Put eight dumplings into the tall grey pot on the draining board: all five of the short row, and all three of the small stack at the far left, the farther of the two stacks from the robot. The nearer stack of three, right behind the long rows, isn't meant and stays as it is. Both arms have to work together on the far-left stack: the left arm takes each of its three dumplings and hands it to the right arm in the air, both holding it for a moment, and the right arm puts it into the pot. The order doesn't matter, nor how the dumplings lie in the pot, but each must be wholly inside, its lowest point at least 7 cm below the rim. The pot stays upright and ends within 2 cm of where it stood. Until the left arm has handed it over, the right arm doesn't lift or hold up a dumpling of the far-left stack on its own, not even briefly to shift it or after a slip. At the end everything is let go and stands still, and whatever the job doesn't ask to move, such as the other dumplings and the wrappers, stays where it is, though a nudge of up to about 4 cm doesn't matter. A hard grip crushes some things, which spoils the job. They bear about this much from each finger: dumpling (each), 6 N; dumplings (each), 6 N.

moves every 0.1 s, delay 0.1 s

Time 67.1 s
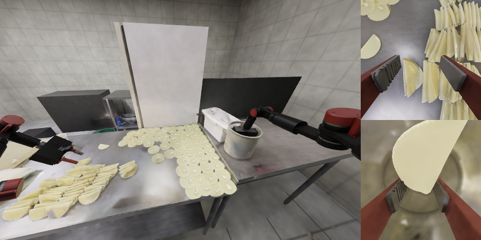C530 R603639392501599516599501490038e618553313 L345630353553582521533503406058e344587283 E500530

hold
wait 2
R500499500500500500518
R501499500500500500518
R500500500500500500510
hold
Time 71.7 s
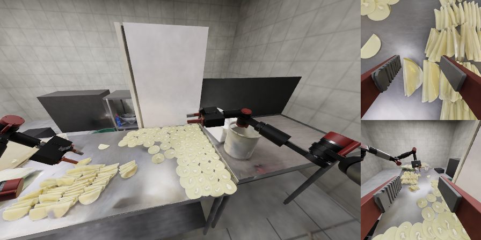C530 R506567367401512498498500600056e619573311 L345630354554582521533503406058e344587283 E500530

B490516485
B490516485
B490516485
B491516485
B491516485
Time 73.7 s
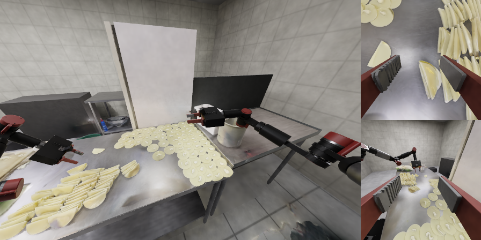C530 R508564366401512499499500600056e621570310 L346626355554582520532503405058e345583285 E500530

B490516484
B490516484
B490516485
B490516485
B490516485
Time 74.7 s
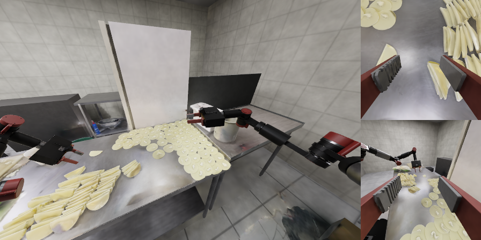C530 R509566371401512500500500600056e621573314 L347629361554582520531503405058e345586290 E500530

B490516485
B490517484
B490516484
B490516484
B490516485
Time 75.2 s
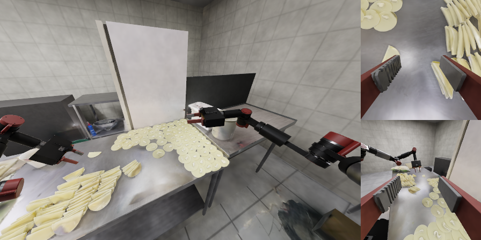C529 R510565362401512498498500600056e624571307 L349628349554582521533503406058e348584278 E500530

B490516485
B490516485
B490516485
B490516484
B490516484
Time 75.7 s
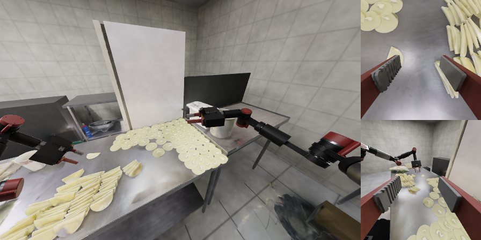C529 R509563366401512499499500600056e621569309 L347626355554582520532503405058e346583284 E500530

B490516484
B490516485
B490516485
B490516485
B491516485
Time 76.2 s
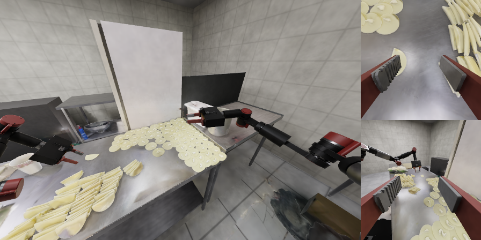C529 R509562361401512500500500600056e621568304 L348624351554582520531503405058e346581281 E500530

B491516484
B491516484
B490517485
B490517485
B490517485
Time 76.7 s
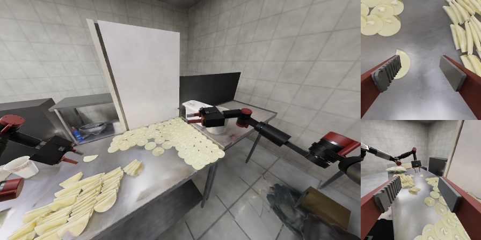C530 R511567364401512499499500600056e624574308 L350630352554582520532503405058e349587282 E500530

B490516485
B491516485
B491516485
B491516484
B491516484
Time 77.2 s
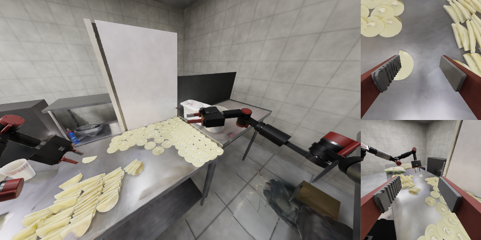C530 R513563364401512499500500600056e625570307 L351626353554582520531503405058e349583283 E500530

B491517485
B491517485
B491517485
B491517485
B491517484
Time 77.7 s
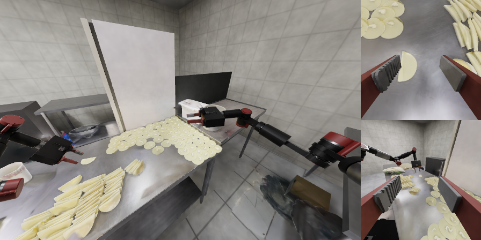C530 R512566369401512498498500600056e625573314 L350629357554582521533503405058e350586286 E500530

B491517484
B491517484
B491516485
B491516485
B492516485
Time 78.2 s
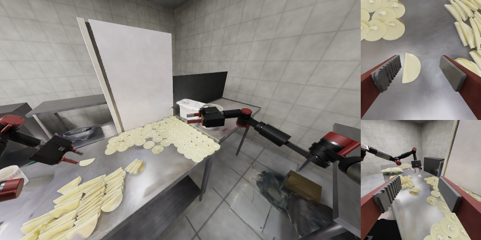C530 R508566370401512499499500600056e620572313 L346629359554582520531503405058e345585289 E500530

B492517485
B492517485
B491517485
B491517485
B491517485
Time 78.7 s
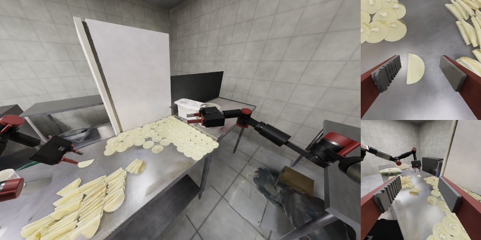C530 R510563367401512499499500600056e623569311 L348626356554582520532503405058e347582285 E500530

B493512489
B496508493
hold
hold
hold
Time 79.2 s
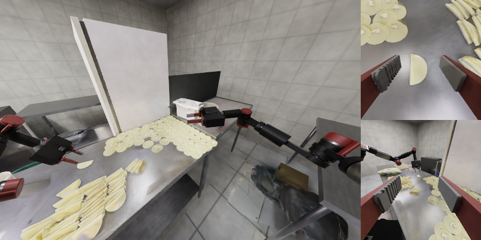C529 R507564367401512498498500600056e621570311 L346626354554582521533503406058e345584283 E500530

hold
L500508501500499501495
L500516502500499501495
L501527502
L501534504
L501530502
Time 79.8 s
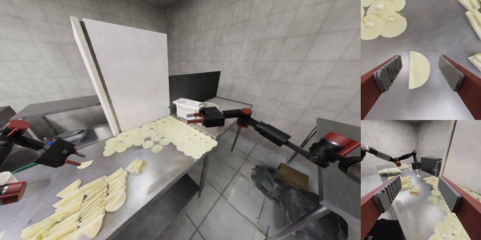C529 R507564367401512498498500600056e621570311 L346635355553582522533503406055e346586283 E500530

L500519501
L500513501
L500509501
L500504500500501500489
L500500500501501500489
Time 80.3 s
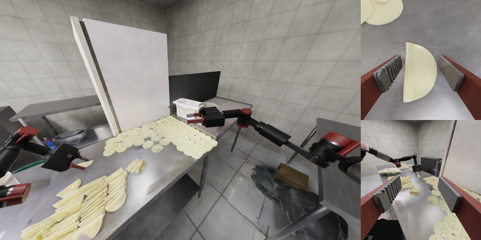C529 R507564367401512498498500600056e621570311 L346643356553582521534503406053e348588283 E500530

L500500501501500501494
hold
hold
hold
L499500500
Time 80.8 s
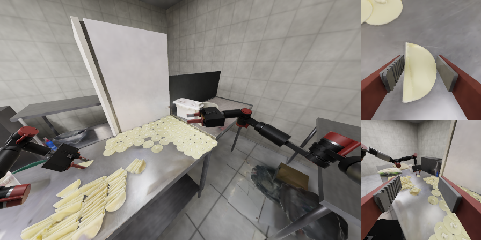C529 R507564367401512498498501600056e621570311 L346643356553582522534504406047e348589283 E500530

L499499500
L500498500
hold
L500497500
L500496500
L500497500
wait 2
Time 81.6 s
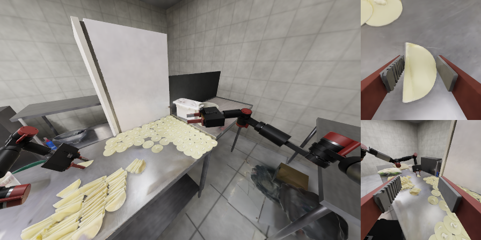C529 R507564367401512498498500600056e621570311 L346643356552582522533504406047e348589283 E500530

hold
L500490500
L501480500
L508467501500501499500
L516456502
L537456506501502495500
L556458508502503490500
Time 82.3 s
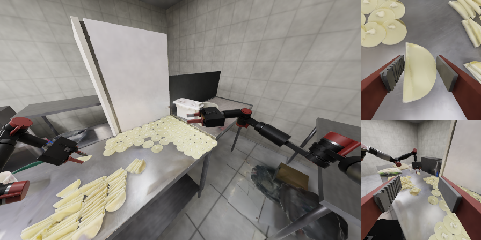C529 R507564367401512498498501600056e621570311 L352627356554581521533502406047e348587285 E500530

L567461509502504489500
L571464510502504489500
L573465510502504489500
L572465509502503489500
L573465509502503489500
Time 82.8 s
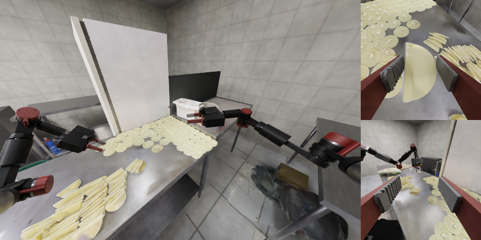C529 R507564367401512498498501600056e621570311 L392605362572567519528498404047e361593293 E500530

L574466508502504489500
L574467507503504489500
L574469507503504488500
L574471506502505485500
L573472505502506483500
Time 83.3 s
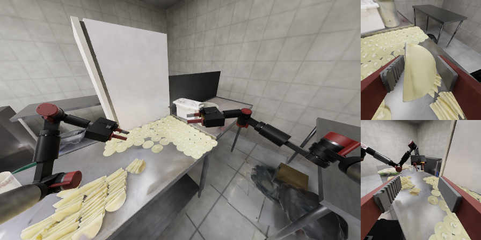C529 R507564367401512498498501600056e621570311 L426590365585550517521497402047e378598301 E500530

L571474504503505482500
L572474503503505482500
L573476502502506482500e553508502
L573476502502506482500e554506500
L571478501502505482500
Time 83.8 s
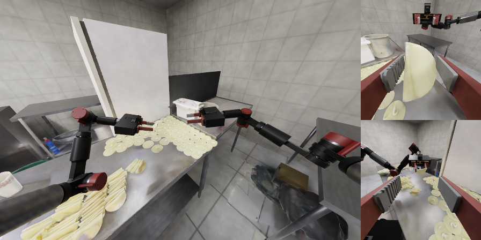C529 R507564367401512498498501600056e621570311 L465575367598519509510497401047e402602304 E500530

L569478501502505483500
L557482501502504486500
L548485501501504488500
L533490501501503492500
L522492500500501495500
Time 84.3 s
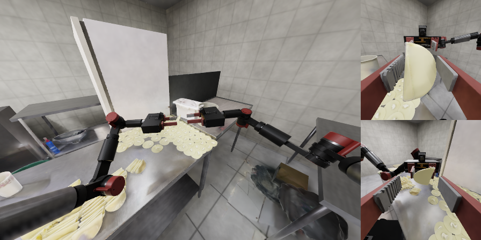C529 R507564367401512498498501600056e621570311 L497567369600492501501499400047e423602303 E500530

L511495499
L502499500
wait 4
B501499506
B502498511
B502496517
B503495518
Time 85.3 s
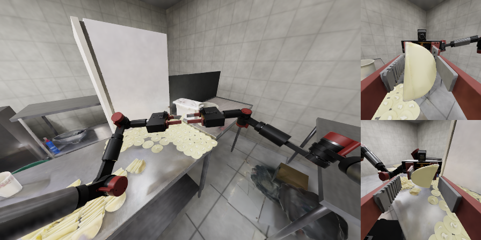C529 R507564367401512498498501600056e620570312 L499564368599489501501499400047e425601302 E500530

B503495520
B503494521
B503494521
B503494521
B503494521
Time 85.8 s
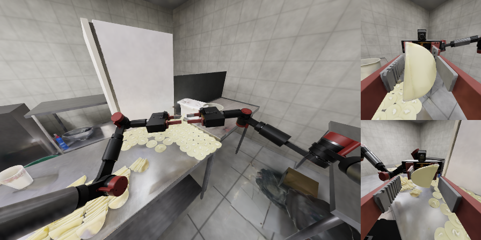C529 R507564367401512497497501600056e620570312 L499564368599489502501499400047e425601302 E500530

B503494521
B503494521
B503493521
B503493521
B502493521
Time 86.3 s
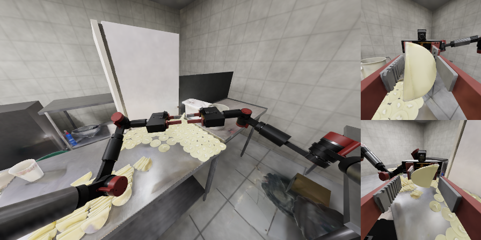C530 R507566369401512499499501600056e620572313 L500567371599489500500499400047e425603306 E500530

B502494520
B502494520
B503494521
B503494521
B503494521
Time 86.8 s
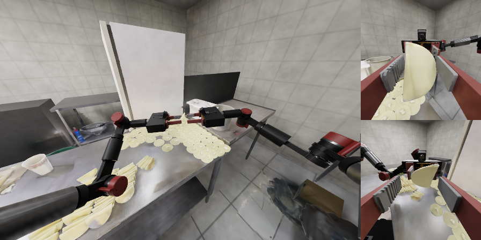C530 R508567367401512499499501600056e621573310 L501568368599489500500499400047e426604303 E500530

B503494521
B503494521
B503493521
B503493521
B503493521
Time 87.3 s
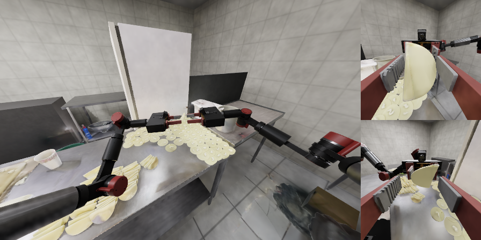C530 R503567368401512499499501600056e616573312 L496567370599489500500499400047e421604305 E500530

B502494521
B502494521
B502494520
B503494521
B503494521
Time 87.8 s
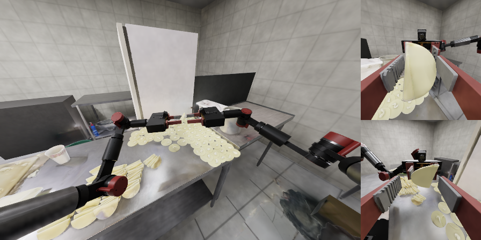C530 R503567368401512499499501600056e616573312 L496567370599489500500499400047e421604305 E500530

B503494521
B503494521
B503494521
B503494521
B503494521
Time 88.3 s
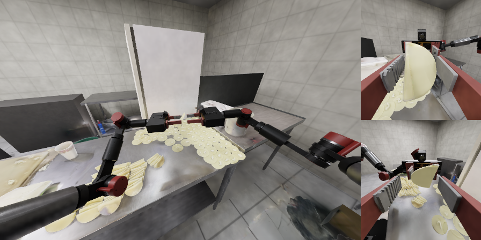C529 R509563368401512498498501600056e622569312 L501563369599489501501499400047e427600304 E500530

B503494521
B503494521
B503494521
B504494520
B504494520
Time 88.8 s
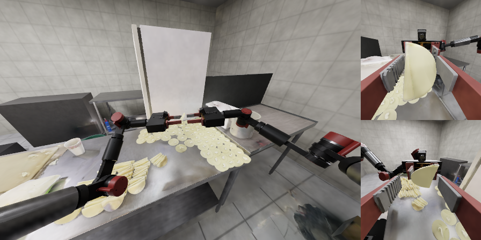C529 R507560371401512498498501600056e620566315 L500561372599489501500499400047e425597307 E500530

B504494521
B504494521
B504494521
B504494521
B504494521
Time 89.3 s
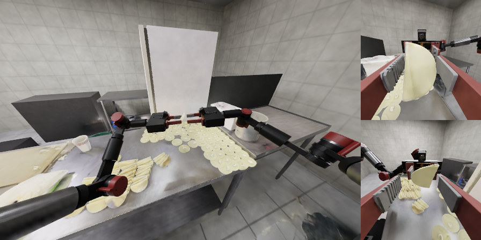C529 R507560371401512498498501600056e620566315 L500561372599489501500499400047e425597307 E500530

B504494521
B504494521
B503495521
B503495521
B504495521
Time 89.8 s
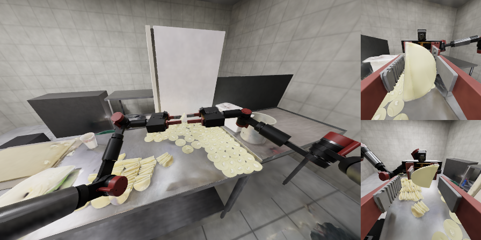C530 R505564371401512497497501600056e619570316 L498565372599489502502499400047e424601306 E500530

B504494521
B504494521
B504494521
B504494521
B504494520
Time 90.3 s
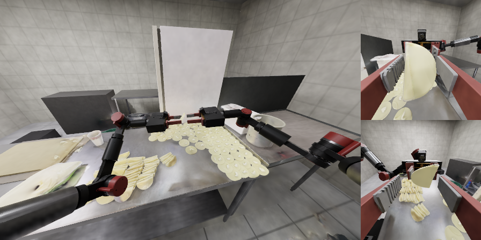C530 R506564371401512497497501600056e620570316 L499565372599489502501499400047e425601306 E500530

B504494521
B503494520
B503494521
B503494521
B504494521
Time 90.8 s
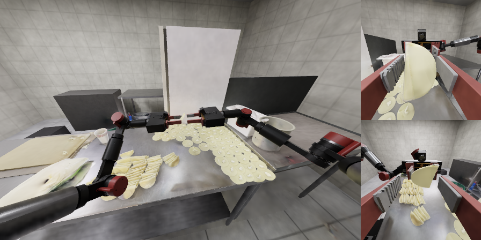C530 R509565366401512498498501600056e623571311 L502566368599489501501499400047e428602302 E500530

B504494521
B504494521
B504494521
B504494520
B504494520
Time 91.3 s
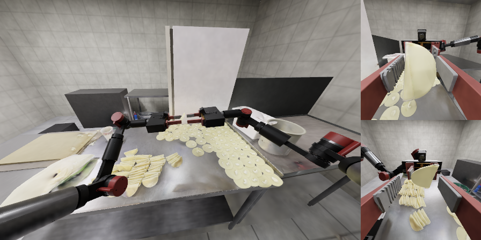C530 R507567365401512498498501600056e620573310 L500567367599489501501499400047e425604301 E500530

B503494521
B503494521
B503494521
B504494521
B504494521
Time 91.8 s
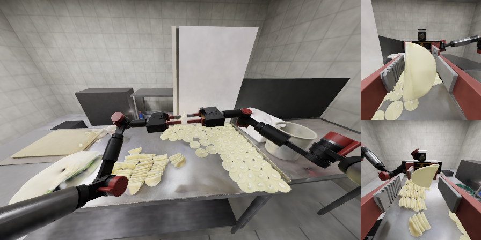C530 R507567365401512498498501600056e620573310 L500567367599489501501499400047e425604301 E500530

B504494521
B504494521
B503494521
B503494521
B503494520
